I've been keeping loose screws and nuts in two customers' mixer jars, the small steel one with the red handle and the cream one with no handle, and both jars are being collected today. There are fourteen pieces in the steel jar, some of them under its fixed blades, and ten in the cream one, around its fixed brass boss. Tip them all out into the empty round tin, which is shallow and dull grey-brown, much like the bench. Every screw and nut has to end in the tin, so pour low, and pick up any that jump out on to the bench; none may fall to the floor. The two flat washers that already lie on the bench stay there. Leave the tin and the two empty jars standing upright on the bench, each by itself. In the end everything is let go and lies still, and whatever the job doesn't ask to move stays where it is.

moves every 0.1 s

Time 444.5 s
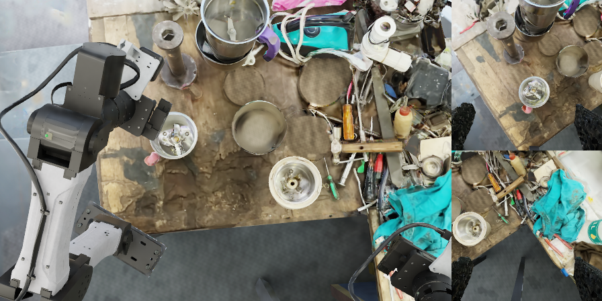C583 R583699234523586545587502451094 L464698301524588540587498451094

R495507507502500496468
R489515514504501493468
R481521519506502490483
R479517521510504487500
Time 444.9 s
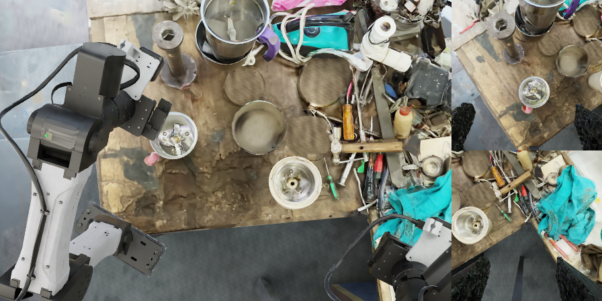C583 R577708238524587544590498455062 L464698301524588540587498451094

R482512523513507485500
R483512523513507487500
R484512522512507489500
R483513520511506491500
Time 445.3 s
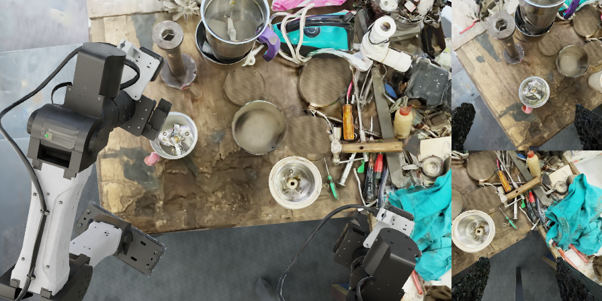C583 R567717244531582549590492457062 L464698301524588540587498451094

R481513519510506493500
R479514518510505493500
R479514518510505494500
R478515518510504494500
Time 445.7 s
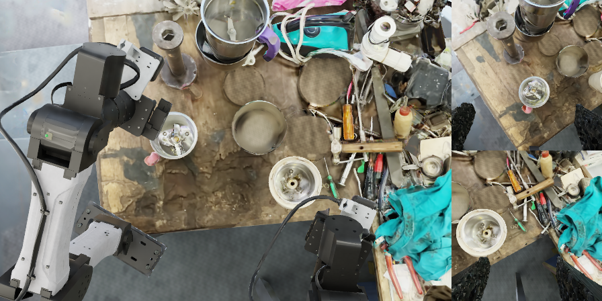C583 R556726249533579552591488460062 L464698301524588540587498451094

R478514518510504494500
R476515519510504494500
R476517520509503495500
R476520520509503495500
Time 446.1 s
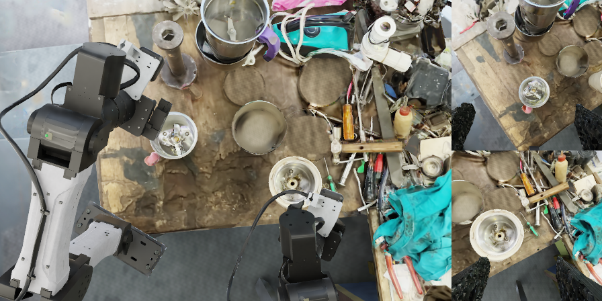C583 R546733253535575557592485463062 L464698301524588540587498451094

R476521520509503495500
R475521521509502495500
R475521522509502495500
R476520522509502495500
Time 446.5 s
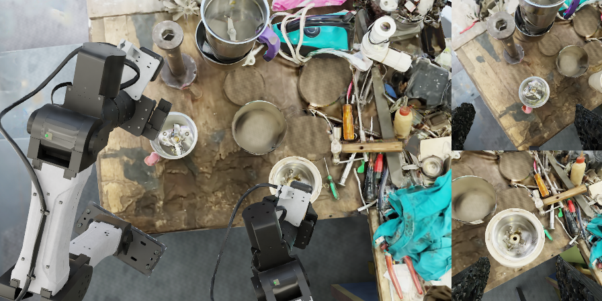C583 R536742258536572560593481467062 L464698301524588540587498451094

R477523521508500493500
R478524520507498492500
R481524517505497491500
R488514513505499493500
